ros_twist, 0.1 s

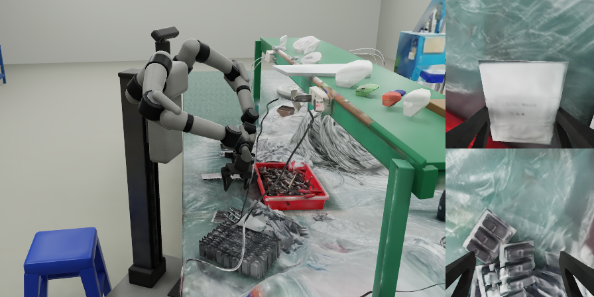R 375 -196 101, -26 5 -97, 67 72 -14, 80. L 316 13 73, -12 -47 -87, -68 68 -28, 57. Camera 900 -1702 840, -34 88 -34, 93 36 0

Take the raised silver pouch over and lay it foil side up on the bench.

right_twist: {linear: {x: 0.026, y: -0.030, z: -0.027}, angular: {x: -0.62, y: -0.11, z: 0.23}}
right_gripper: {position: 0.081}
left_twist: {linear: {x: -0.009, y: 0.036, z: -0.026}, angular: {x: 0.44, y: -0.17, z: -0.21}}
left_gripper: {position: 0.053}
